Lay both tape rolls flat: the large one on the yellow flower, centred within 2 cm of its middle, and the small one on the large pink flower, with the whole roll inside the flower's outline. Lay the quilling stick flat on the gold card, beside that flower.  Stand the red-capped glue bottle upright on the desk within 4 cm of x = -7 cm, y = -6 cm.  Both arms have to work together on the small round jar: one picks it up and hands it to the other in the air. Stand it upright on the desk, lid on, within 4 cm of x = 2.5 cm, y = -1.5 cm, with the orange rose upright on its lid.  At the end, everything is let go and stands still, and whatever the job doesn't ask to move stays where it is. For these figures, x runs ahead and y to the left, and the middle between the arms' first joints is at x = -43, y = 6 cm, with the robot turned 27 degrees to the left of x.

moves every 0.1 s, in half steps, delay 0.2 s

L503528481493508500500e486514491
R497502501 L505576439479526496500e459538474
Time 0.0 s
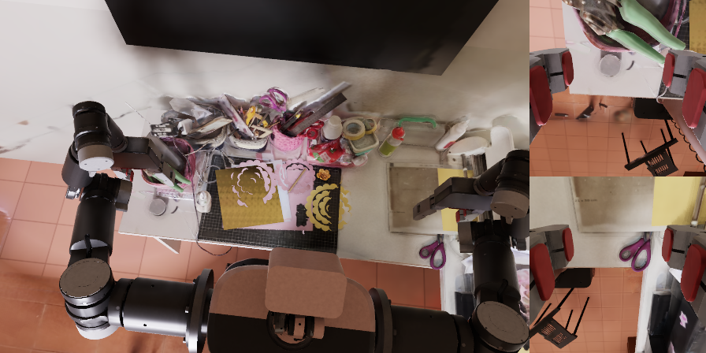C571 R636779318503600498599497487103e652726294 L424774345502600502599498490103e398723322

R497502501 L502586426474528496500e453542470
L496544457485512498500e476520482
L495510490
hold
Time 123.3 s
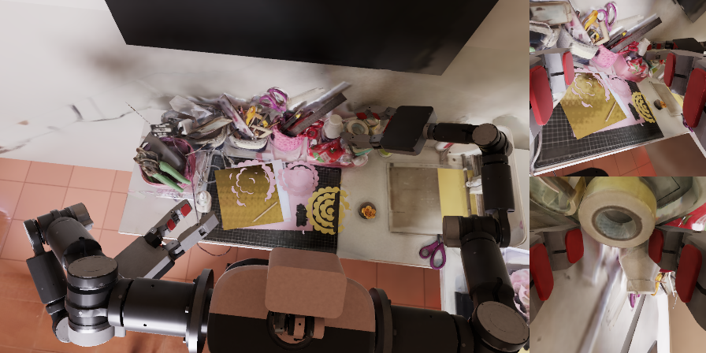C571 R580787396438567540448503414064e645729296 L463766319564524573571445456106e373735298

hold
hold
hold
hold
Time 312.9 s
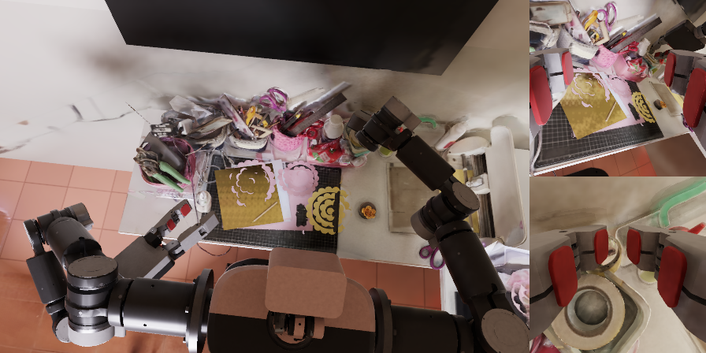C571 R604788400535578552583501444020e612703307 L463766319564524573571445456106e373735298

hold
hold
hold
hold
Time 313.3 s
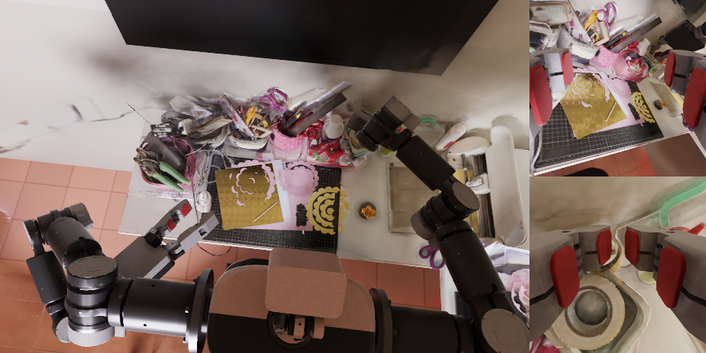C571 R604787400535578552583501444021e612703307 L463766319564524573571445456106e373735298

R500500500500500500493
R500500500500500500491
hold
R500500500500500500506
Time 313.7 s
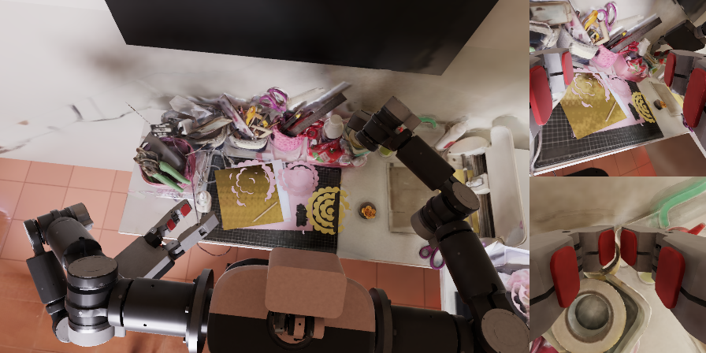C571 R604787400535578552583501444013e612703307 L463766319564524573571445456106e373735298

hold
hold
hold
hold
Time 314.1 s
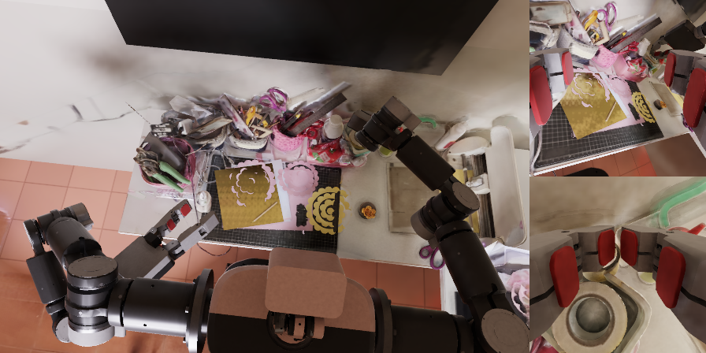C571 R604787400535578552583501444014e612703307 L463766319564524573571445456106e373735298

hold
hold
hold
hold
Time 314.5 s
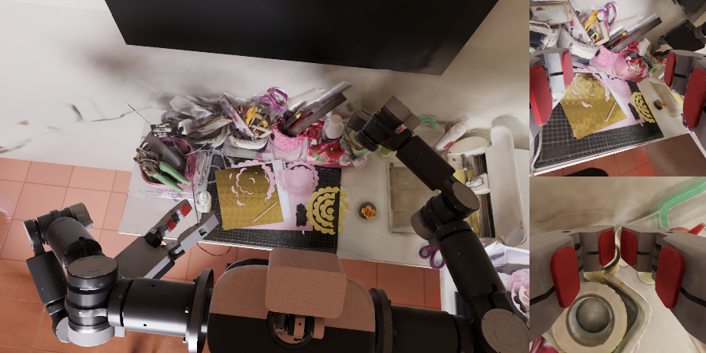C571 R604787400535578552583501444015e612703307 L463766319564524573571445456106e373735298

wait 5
R501500503500500500496
hold
hold
R501500503
hold
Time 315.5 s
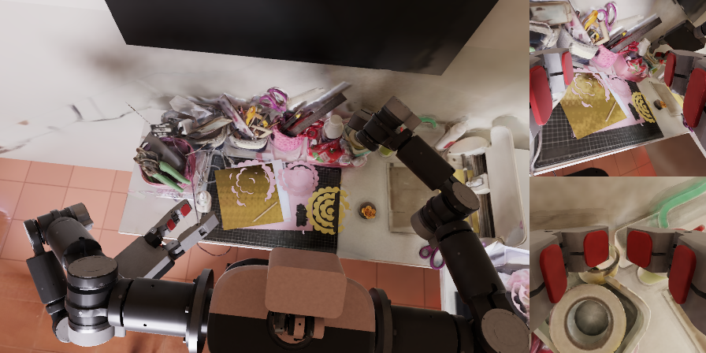C571 R604788400535577552583501444005e612703307 L463766319564524573571445456106e373735298

hold
hold
hold
hold
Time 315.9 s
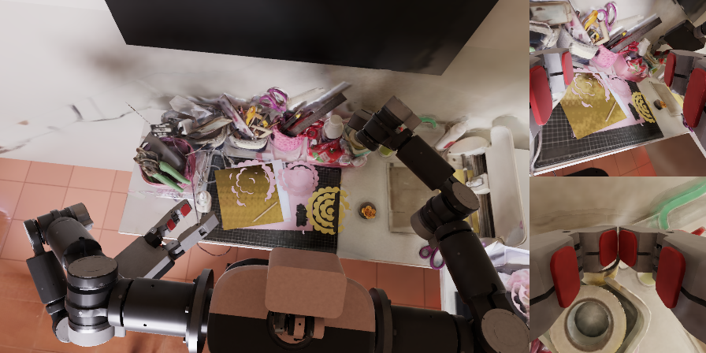C571 R604787401535577553583500444010e612703307 L463766319564524573571445456106e373735298

hold
hold
R498500499
R499500497500500500509
R499500497500500500509
R499500497500500500508
R499500497500500500508
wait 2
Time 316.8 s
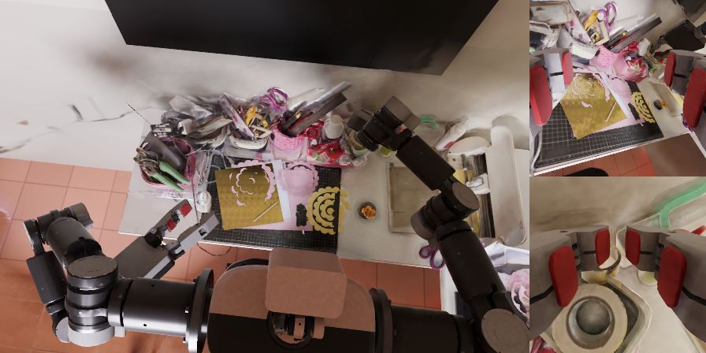C571 R604787400535577553583501444022e612703307 L463766319564524573571445456106e373735298

hold
hold
hold
hold
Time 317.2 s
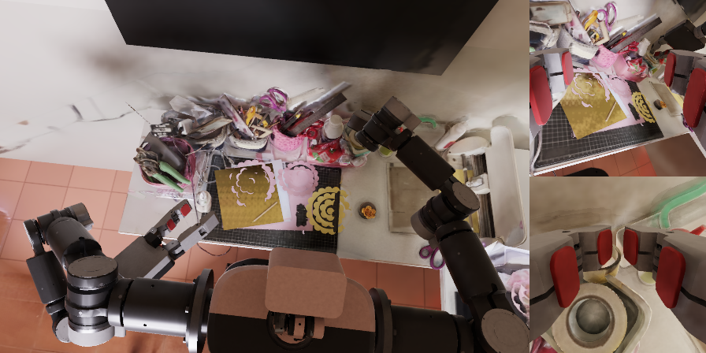C571 R604787400535577553583501444024e612703307 L463766319564524573571445456106e373735298

hold
hold
hold
hold
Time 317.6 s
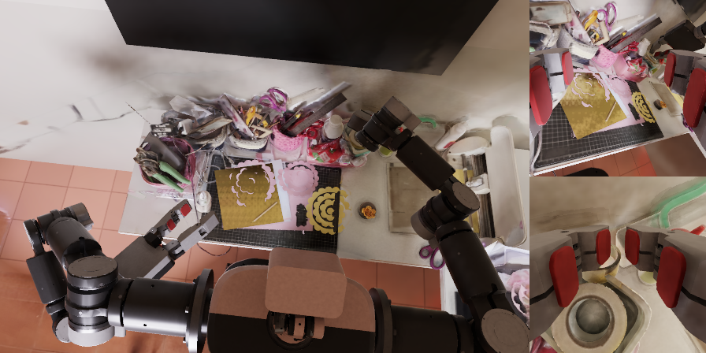C571 R604787400535577553583501444024e612703307 L463766319564524573571445456106e373735298

hold
hold
hold
hold
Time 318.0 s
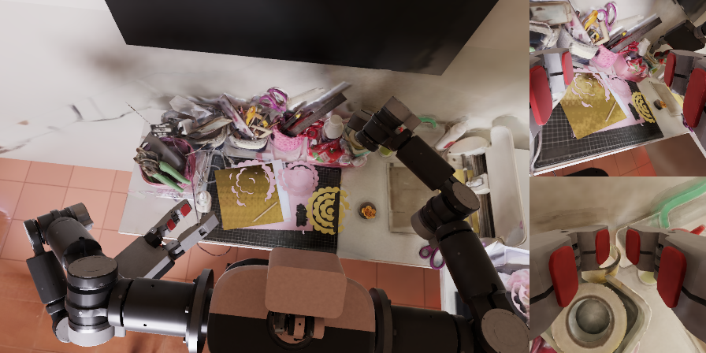C571 R604787400535577553583501444024e612703307 L463766319564524573571445456106e373735298

hold
hold
hold
hold
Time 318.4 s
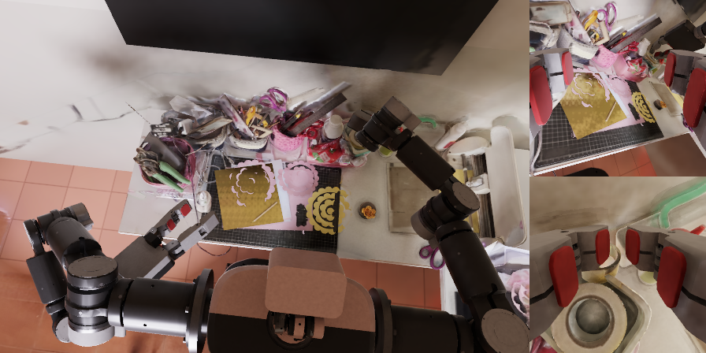C571 R604787400535577553583501444021e612703307 L463766319564524573571445456106e373735298

hold
hold
hold
R500498500500500500505
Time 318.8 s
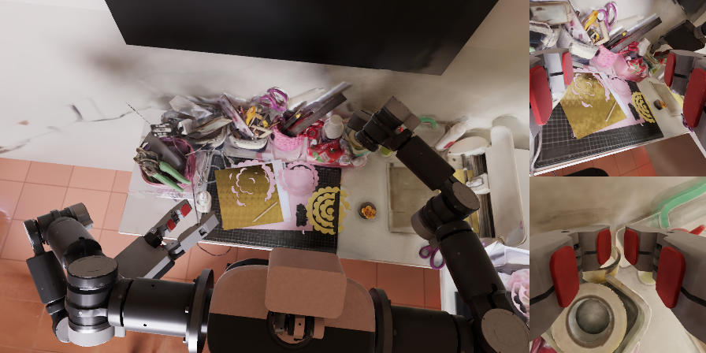C571 R604787400535577553583501444020e612703307 L463766319564524573571445456106e373735298

hold
hold
hold
hold
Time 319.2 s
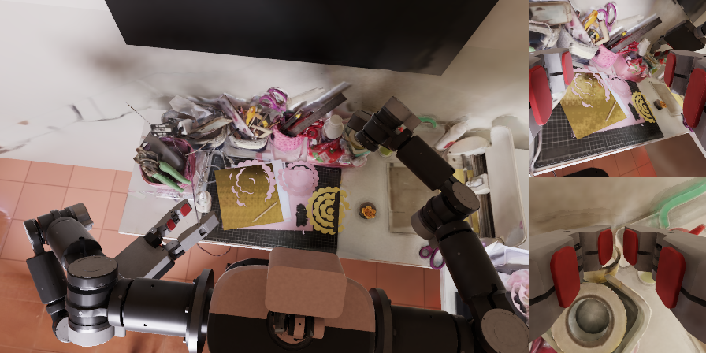C571 R604787400535577553583500444025e612703307 L463766319564524573571445456106e373735298

hold
hold
hold
hold
